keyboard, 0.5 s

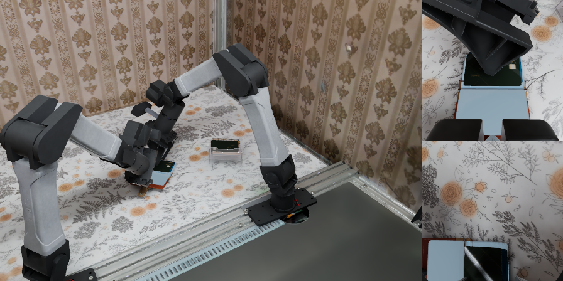R -158 738 1016, -49 86 -15, 24 29 93, 56. L -188 747 899, 16 73 67, 97 0 -24, 0. Camera 762, 0 55 84, 100 0 0

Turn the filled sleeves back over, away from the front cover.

R> r2 s1 x1
